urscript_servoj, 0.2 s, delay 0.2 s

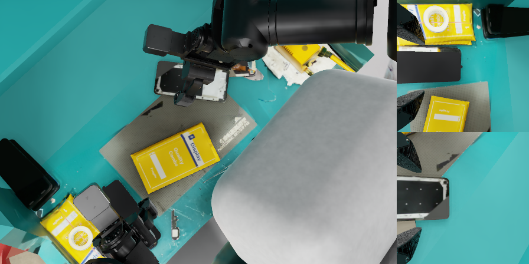R joints -43 -25 73 -79 -53 53 -4, 416 -49 13, 20 28 -94, 75 -66 -3, 90. L joints 29 35 -13 -128 73 46 57, 221 211 69, 34 2 -94, 7 -100 1, 77. Camera 136 86 1154, 13 -9 -99, -56 -83 0
servoj([-0.7506, -0.4411, 1.2659, -1.3861, -0.9218, 0.9274, -0.0784]) # right
rq_move(8) # right
servoj([0.5102, 0.6162, -0.2284, -2.2259, 1.2700, 0.8102, 0.9892]) # left
rq_move(43) # left

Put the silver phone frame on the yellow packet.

servoj([-0.7443, -0.4307, 1.2783, -1.3586, -0.9083, 0.9102, -0.0663]) # right
rq_move(7) # right
servoj([0.7252, 0.7259, -0.1095, -2.4590, 1.3301, 0.8139, 1.0316]) # left
rq_move(44) # left
